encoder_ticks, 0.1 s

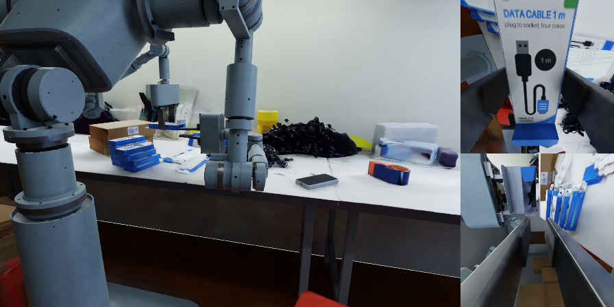R joints -60 89 -102 104 -93 68 -1, 350 -68 172, 16 99 -3, -2 -2 -100, 20. L joints -14 102 -28 -85 -51 117 -160, 414 37 184, 0 0 -100, 99 -16 0, 62. Camera -647 -542 382, 93 26 -26, 27 -96 0
1364,3057,882,3226,990,2827,2041,20,1890,3206,1727,1081,1464,3379,231,62

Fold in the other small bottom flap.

1359,3061,874,3234,979,2820,2044,20,1889,3206,1727,1078,1465,3377,231,48
